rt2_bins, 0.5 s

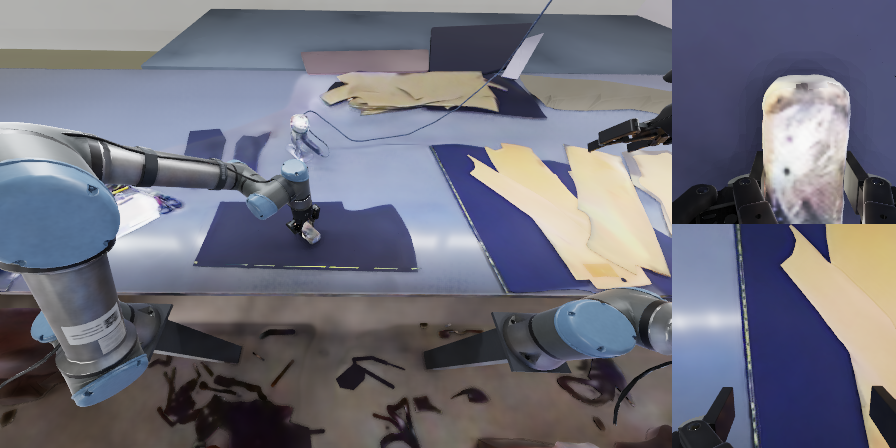R 368 -671 428, 47 -2 -88, -1 -100 1, 87. L 376 111 26, 1 0 -100, 69 -72 0, 51. Camera -112 -14 770, 57 1 -82, 2 -100 1

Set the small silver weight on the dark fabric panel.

0 128 128 128 128 128 128 0 129 128 135 128 129 128 35
